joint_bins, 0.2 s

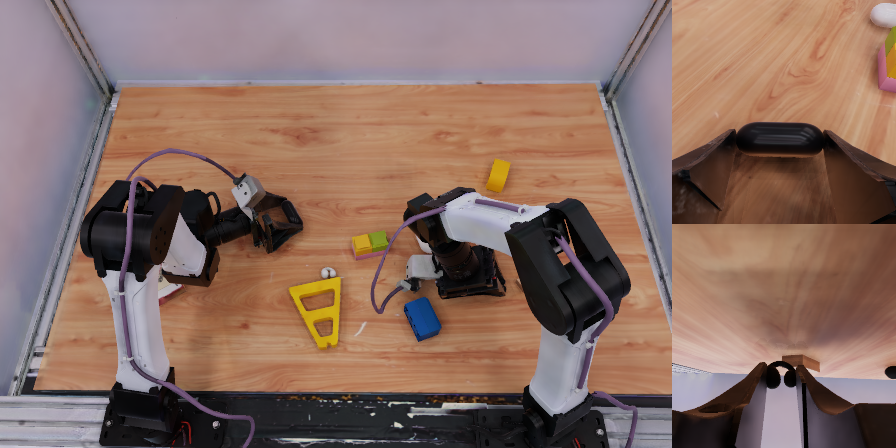R joints 31 108 62 -59 19 -56, 247 -258 25, -5 -41 -91, 100 -2 -5, 25. L joints -6 125 38 78 54 5, 394 124 31, 48 -87 -9, -87 -49 4, 68. Camera -160 -5 943, 50 3 -86, 2 -100 -3

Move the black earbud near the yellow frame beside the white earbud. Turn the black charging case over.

128 128 128 128 128 128 0 128 128 128 127 128 128 76
